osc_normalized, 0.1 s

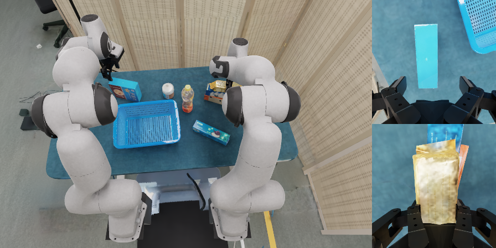R 637 -288 122, 1 0 -100, -99 17 -1, 44. L 650 343 233, 0 0 -100, -96 26 0, 85. Camera -120 -35 1100, 47 -1 -89, -1 -100 0

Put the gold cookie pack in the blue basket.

[-0.004, 0.002, 0.073, 0.000, 0.000, 0.000, 0.42, 0.000, 0.000, 0.000, 0.000, 0.000, 0.000, -1.00]
